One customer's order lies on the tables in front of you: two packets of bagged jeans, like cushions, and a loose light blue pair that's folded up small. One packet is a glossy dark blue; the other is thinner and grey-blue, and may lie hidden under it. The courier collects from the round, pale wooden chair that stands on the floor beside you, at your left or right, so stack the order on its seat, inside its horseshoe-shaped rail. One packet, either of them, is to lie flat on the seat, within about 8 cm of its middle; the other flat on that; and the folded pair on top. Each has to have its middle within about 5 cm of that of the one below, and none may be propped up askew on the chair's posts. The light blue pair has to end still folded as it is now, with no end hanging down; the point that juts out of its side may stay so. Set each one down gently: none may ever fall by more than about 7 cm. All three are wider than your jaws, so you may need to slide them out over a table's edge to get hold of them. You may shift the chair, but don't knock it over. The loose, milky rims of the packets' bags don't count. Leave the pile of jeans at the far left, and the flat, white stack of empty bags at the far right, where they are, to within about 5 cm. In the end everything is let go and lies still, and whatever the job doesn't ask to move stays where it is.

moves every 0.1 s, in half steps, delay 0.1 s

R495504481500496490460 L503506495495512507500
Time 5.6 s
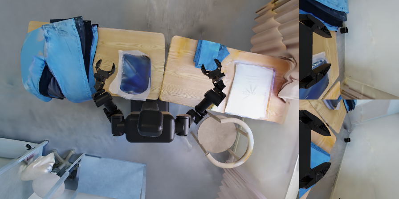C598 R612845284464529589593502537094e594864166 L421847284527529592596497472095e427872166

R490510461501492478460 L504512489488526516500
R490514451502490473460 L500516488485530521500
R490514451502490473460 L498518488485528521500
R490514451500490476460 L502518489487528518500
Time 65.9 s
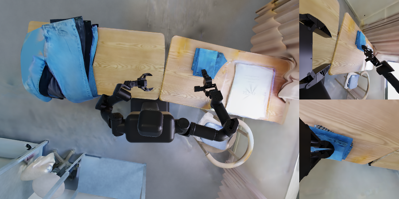C598 R616886264487561578486421560000e633791153 L511868239580559507508500400095e408861185

R483524430492500503500
R482524422492500501500
R480524422490500502500
R482524424490500502500
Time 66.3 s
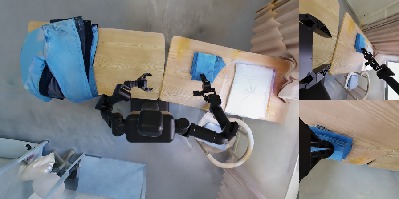C598 R614886254486561578486421560000e631787147 L511868239580559507508500400095e408861185

R482522424492500501500
R484522424492500503500
R484520424490500504500
R484520424490502502500
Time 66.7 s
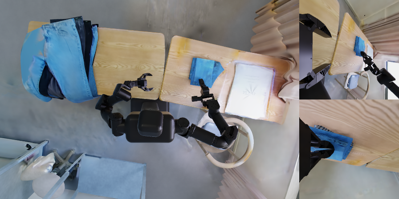C598 R611886242486561578486421560000e629782142 L511868239580559507508500400095e408861185

R482520424492502501500
R482518424492500503500
R484518424492500503500
R484518426492502501500
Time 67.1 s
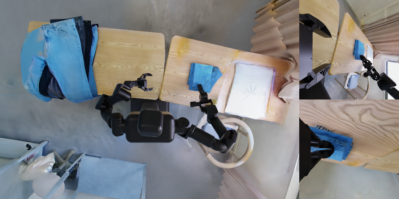C598 R609886231485562577486421560000e626777137 L511868239580559507508500400095e408861185

R484518426492502501500
R484518426492502503500
R486518425490502504500
R486518423490502502500
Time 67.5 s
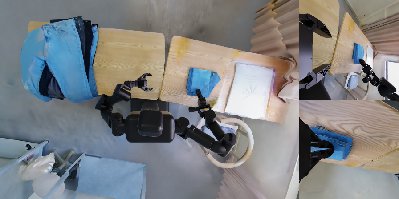C598 R606886220485561578486421560000e623772134 L511868239580559507508500400095e408861185

R484518424492502501500
R486518423492502503500
R486518423490502504500
R488518423490502502500
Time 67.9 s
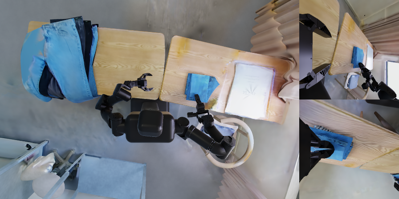C598 R603886209485561578486421559000e621769131 L511868239580559507508500400095e408861185

R488518423490502502500
R488518421490504502500
R488518421490504502500
R488518421490504502500
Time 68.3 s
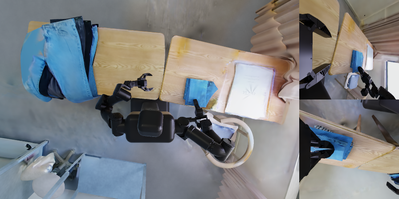C598 R600886198485561578486421559000e618766130 L511868239580559507508500400095e408861185

R490518421490502502500
R493498430490502502500
R497480442490502500500
R499464458498508498540
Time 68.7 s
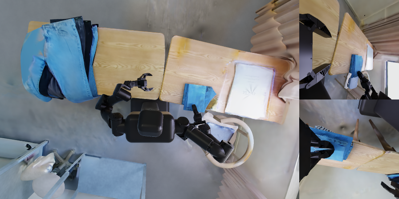C598 R598885185485563576487423562000e615762129 L511868239580559507508500400095e408861185

R497454470506512501540
R497470458512518502540
R498488448516522499540
R499496441516524499540
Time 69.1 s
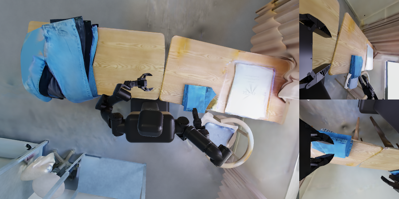C598 R598878179491559580491419559037e610756126 L511868239580559507508500400095e408861185

R499494441516524501540
R501494441516524501531
R501494441516524499518
R500500447516522499508
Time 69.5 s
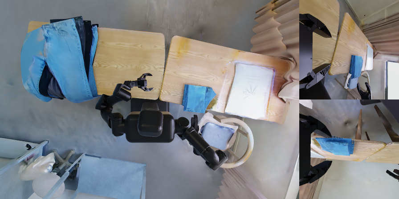C598 R598876166507546588501411546089e604763115 L511868239580559507508500400095e408861185

R498506452516520499500
R498522464518514499500
R498534474518510499500
R498540486518504499500
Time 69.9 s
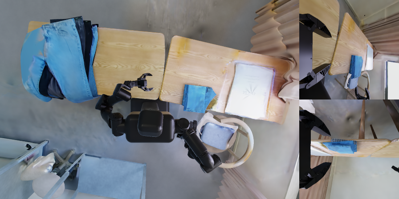C598 R598878158518534592505406534094e599772105 L511868239580559507508500400095e408861185

R497540492514500498500
R499536496512500498500
R500520498506500499500
R498516498504500499500e481524485
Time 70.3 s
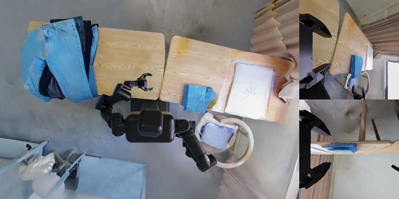C598 R598884157520525595505403525094e597784100 L511868239580559507508500400095e408861185

R497518496506500499500e477528483
R504518497506502497500
R500514500506500499500
R498514498
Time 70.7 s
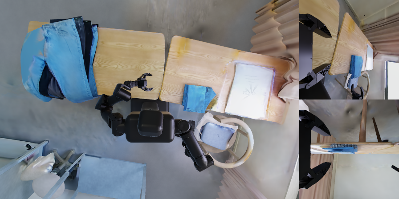C598 R598888156520521596504402521094e594790097 L511868239580559507508500400095e408861185

R500514498504500499500
R498514498506500499500e480522489
R498510498e478516487
R504504497
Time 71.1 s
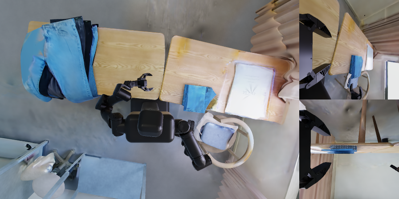C598 R597890156520518596504402517094e592794096 L511868239580559507508500400095e408861185

hold
hold
hold
R502462510484494502460
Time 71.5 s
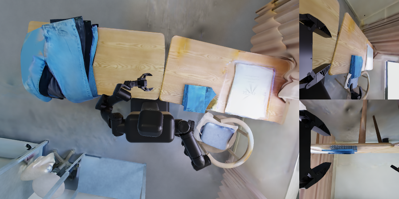C598 R598891156520518596503402517094e591792096 L511868239580559507508500400095e408861185

R501422520470488505460
R502418528470486505460
R501438534474488504460
R501468544480490501460
